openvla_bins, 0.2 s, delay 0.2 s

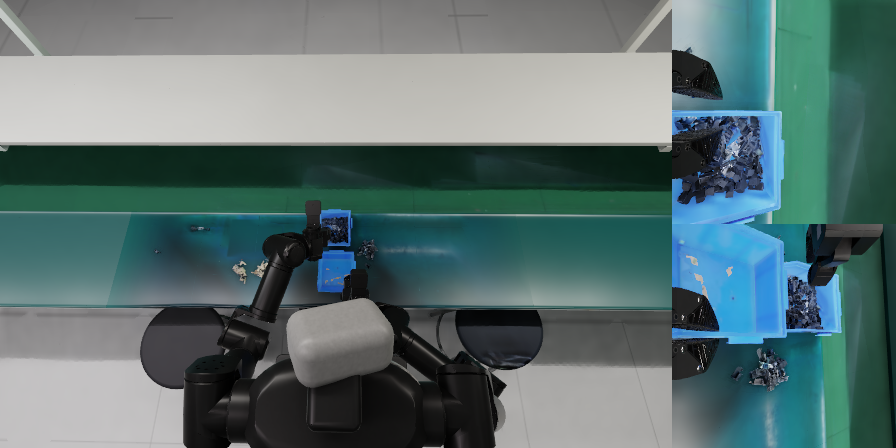R 56 179 1244, -1 -36 93, 100 3 3, 5. L -61 21 1344, 4 -18 98, 100 0 -4, 28. Camera 1297, -2 -41 -91

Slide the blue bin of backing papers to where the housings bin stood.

128 128 128 128 128 128 0 126 129 106 128 127 128 78
